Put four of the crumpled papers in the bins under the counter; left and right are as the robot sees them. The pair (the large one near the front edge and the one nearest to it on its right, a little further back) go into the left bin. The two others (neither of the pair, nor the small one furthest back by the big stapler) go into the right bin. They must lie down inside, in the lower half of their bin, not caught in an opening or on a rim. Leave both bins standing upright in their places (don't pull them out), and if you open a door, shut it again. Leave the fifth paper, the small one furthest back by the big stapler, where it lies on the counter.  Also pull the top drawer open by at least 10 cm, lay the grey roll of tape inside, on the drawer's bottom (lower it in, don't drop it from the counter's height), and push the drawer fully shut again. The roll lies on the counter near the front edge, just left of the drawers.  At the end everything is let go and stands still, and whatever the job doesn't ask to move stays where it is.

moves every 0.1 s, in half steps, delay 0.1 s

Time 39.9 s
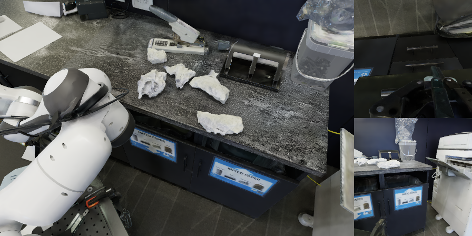C555 R365721387512597521413501549000e454605326

R520506599510502496500
R523506607513502496500
R526506613513502496500
R520506599511500497500
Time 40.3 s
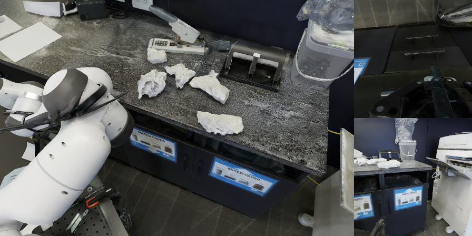C555 R369721397515596525413501549000e453606327

R523504605513500496500
R525504609513500496500
R518504593510500496500
R518504590508502497500
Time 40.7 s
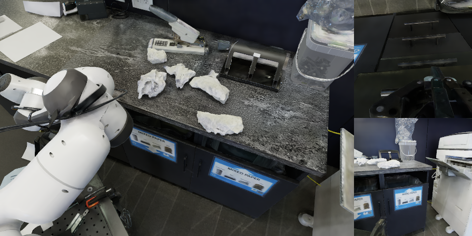C555 R374721409517594529413500549000e452607328

R515504588508502497500
R515504585506500497500
R515504585
R512504579e482536516
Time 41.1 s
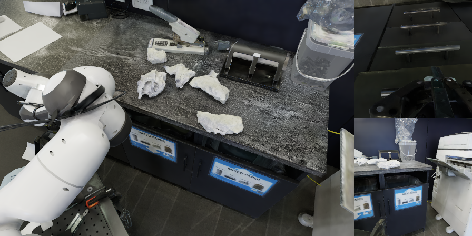C555 R377721416518593531413501549000e451609329

R509504573e482536516
R503504559
R497504545
R492504534
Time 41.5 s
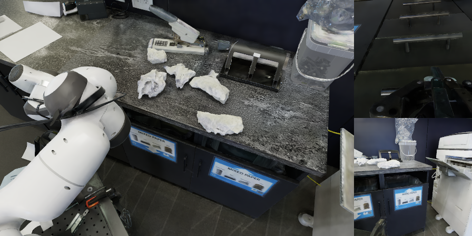C555 R380721422519593532413501549000e450611329

R489504528
R486496509
R483486492
R480468466
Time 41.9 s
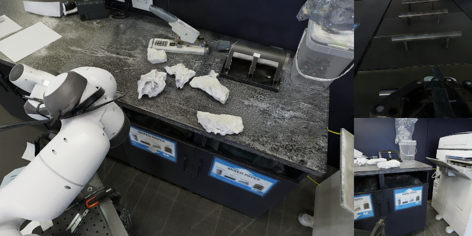C555 R380721423519593532412501548000e450611329

R480452441
R490426425497504503500
R505406418494506500500
R522382426489506500500
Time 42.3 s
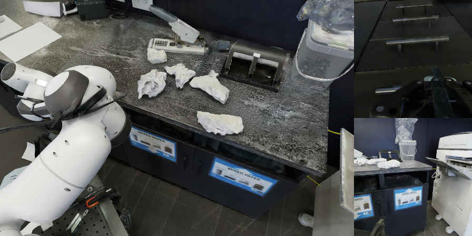C555 R374712418514593533412497547000e452607327

R532366433486506500500
R536358440483504500500
R536356446482504499500
R535364447482502499500
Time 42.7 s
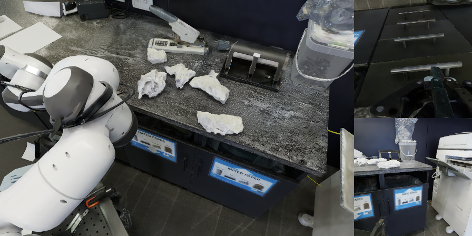C555 R376695413511595529413496548000e458599321

R532370450482502499500
R528390455482502499500
R527408459484502499500
R521444467487502496500
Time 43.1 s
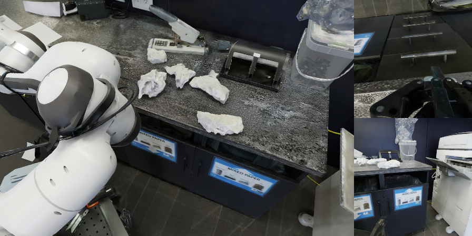C555 R378675409508597523413496549000e461591315

R518472473490502496500
R517492477491502494500
R514498480493502496500
R514498480493502496500
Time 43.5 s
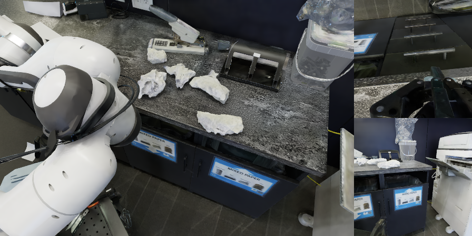C555 R379670408508597521413497549000e462589313

R514498480493502496500
R513496484493502496500
R510494490
R506494494
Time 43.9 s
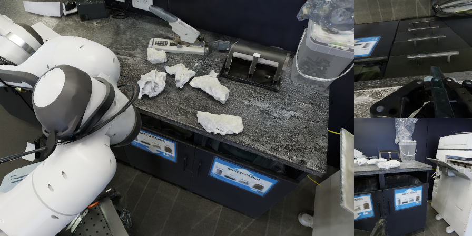C555 R380670406509598518413499549000e462588313

R504494499
R500498500
hold
hold
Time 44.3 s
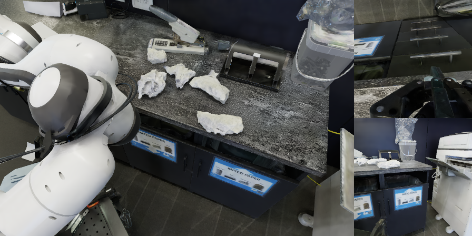C555 R381669405510598517413500550000e461587312

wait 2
R500502500e504502499
R504502496499502504500e507500493
R508504489496506510500e513496484
R517502480492510514500e520490474
R522500477490514521500e525484463
R528496474490520527500e529476453
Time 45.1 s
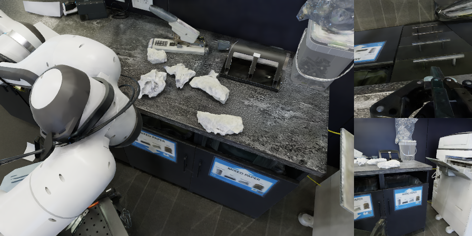C555 R383670403507599513415499553000e463586311

R532492473489526531500e532470442
R538488470488532535500e532464433
R542484471488536538500e531458426
R547480476488544541500e526454419
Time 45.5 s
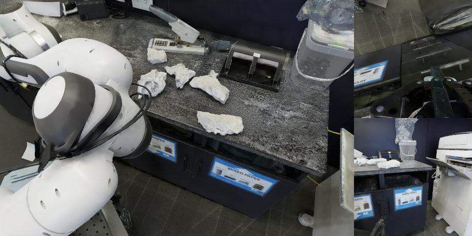C555 R388669398492600504424491564000e468584303

R554478483489550542500e522452412
R564476490490558544500e516448409
R576474500492564545500e511446404
R591474508495572545500e504446402
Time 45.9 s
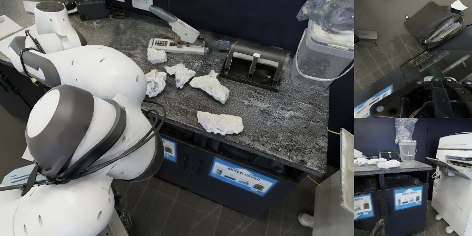C555 R395665394469595500446482582000e473579291

R608474516496578544500e495446402
R627476522496586541500e488444404
R647480525496590538500e480446407
R670484522497596534500e473446411
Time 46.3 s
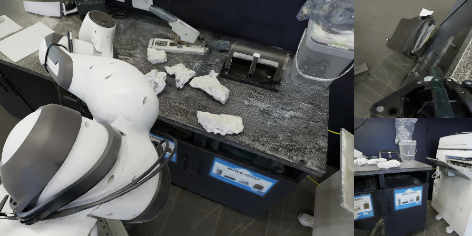C555 R414659397446582516495478597000e474572274

R690492516497598531500e466448415
R708500503499602527500e460448421
R722510486497604523500e456450428
R732520465496604518500e453454434
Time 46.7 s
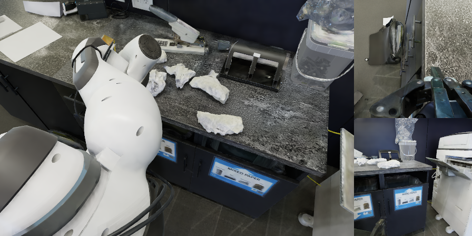C555 R440657399445573541542482589000e471567262

R733528441493602516500e450456442
R729534419492600514500e450460451
R719536401490596513500e450462459
R703540386490590510500e452466466
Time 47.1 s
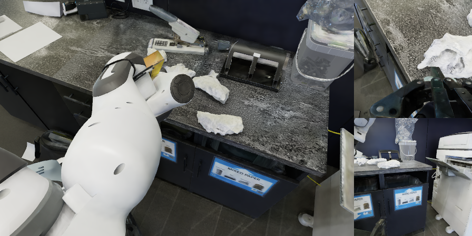C555 R481661388469568566587492549000e465561251

R683540374487584507500e453468473
R659540370487578507500e457472480
R634536373489570506500e462476485
R607532383489560506500e467478490
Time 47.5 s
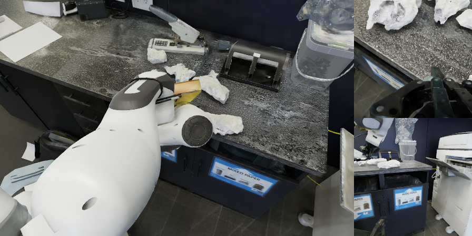C555 R508667368495571571600498509000e460557246

R583526399490548504500e472482495
R560518422492536503500e477486497
R536512449493524501500e484490502
R518506476496514501500e492494503
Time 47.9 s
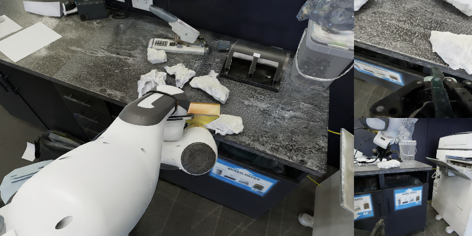C555 R518670355508573568599500489000e456556244

R506502494497508500500
hold
R500498506
R499496507
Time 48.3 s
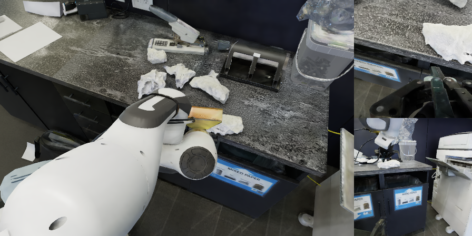C555 R520671352510574566599499486000e455555244

R499496507
R497496509
R497496509
R497496509
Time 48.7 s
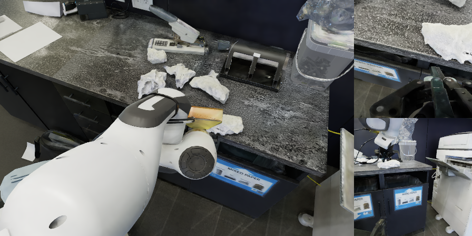C555 R520671352511574566599499484000e455555244

R499496504
hold
hold
hold
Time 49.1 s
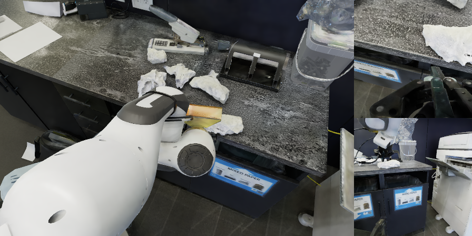C555 R520671353511574566599500484000e456555245

hold
R503516508
R504534518
R506558531
R507576544
R512574556506496503500
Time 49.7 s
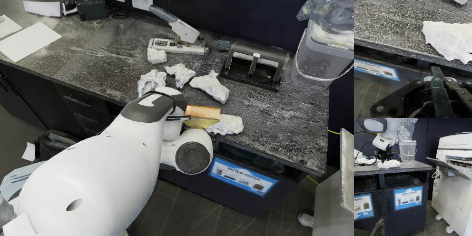C555 R520674354512576564599498483000e459557247

R516568561507496504500
R523550568507496504500
R527536572506498503500
R530524575
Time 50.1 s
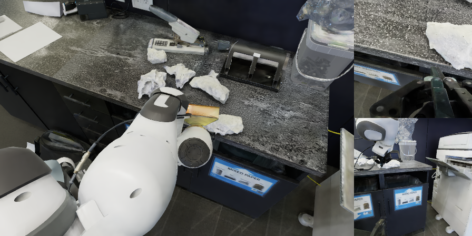C555 R521682362511575565599499484000e468563252

R530520575
R533520572
R533522569
R537524565
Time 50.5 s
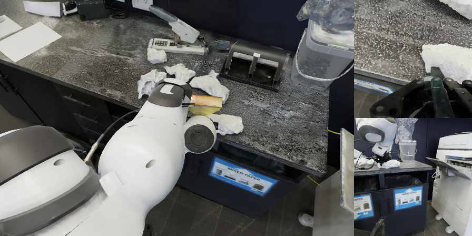C555 R526681374513574566599498483000e471566261

R540526562501496504500
R544528558501496507500
R547530555501496507500
R541532544501496507500
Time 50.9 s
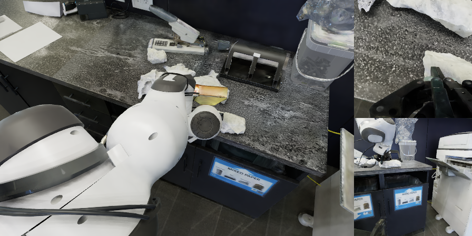C555 R531680381514574566598497483000e471567268

R534536537499496507500
R510524513499496507500
R489512492499496507500
R481492470499490507500
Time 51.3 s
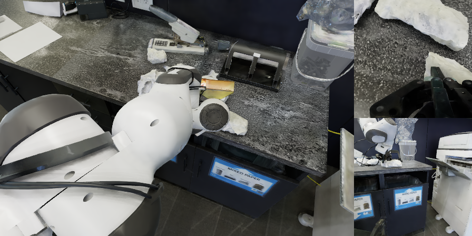C555 R536679386514574566598497483000e471568272

R480474455500486508500
R498456439499476507500
R514446429499466507500
R535444419499456504540
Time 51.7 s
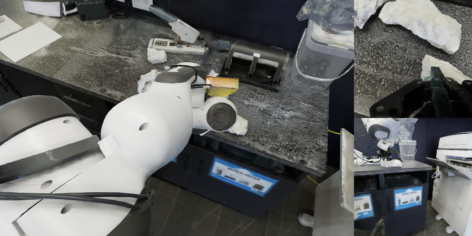C555 R538672383510573568599499487000e469565268

R553442415499448504540
R563464419501446504540
R567488420503448506540
R555510439504456504540
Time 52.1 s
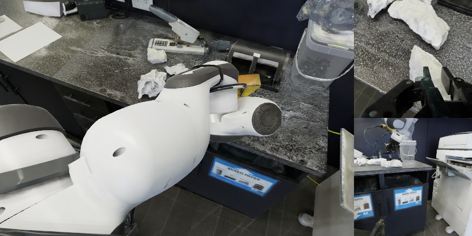C555 R546660371495574567600499509026e466562262

R556528446506456506540
R558540450509454506540
R555544456509458506539
R558544456509462506529
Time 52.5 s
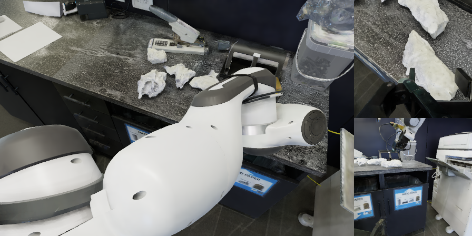C555 R554658362482574565596499528063e472567258

R552546461507466507520
R545544469507468507511
R538544476506472506500
R527544484506478506500
